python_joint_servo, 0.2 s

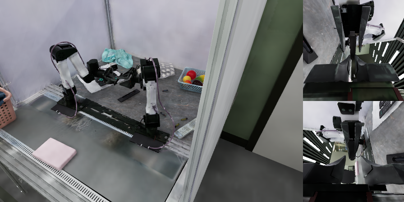R joints 33 101 37 58 -66 76, 204 19 166, -13 99 -5, 16 -2 -99, 50. L joints -24 91 17 76 63 -82, 180 47 164, 7 -100 3, -17 1 99, 16. Camera -712 -644 902, 70 33 -64, 43 -90 0
right.servo_j([0.568, 1.759, 0.652, 1.016, -1.148, 1.334])
right.gripper.move(0.050)
left.servo_j([-0.414, 1.584, 0.289, 1.330, 1.098, -1.434])
left.gripper.move(0.016)

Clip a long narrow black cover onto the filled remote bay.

right.servo_j([0.590, 1.784, 0.702, 1.015, -1.106, 1.336])
left.gripper.move(0.000)
